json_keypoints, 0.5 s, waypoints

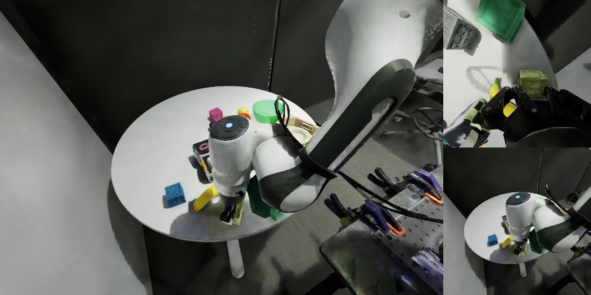R 392 434 29, 0 1 -100, -69 73 0, 48. Camera 171 538 566, 65 -26 -71, -44 -89 -7
{"arm": {"points": [391.7, 432.9, 149.3, 415.3, 408.9, 29.2, 368.4, 458.3, 29.5]}}

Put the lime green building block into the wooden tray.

{"arm": {"points": [394.9, 421.3, 212.2, 403.5, 411.3, 92.1, 384.8, 431.4, 92.2]}}
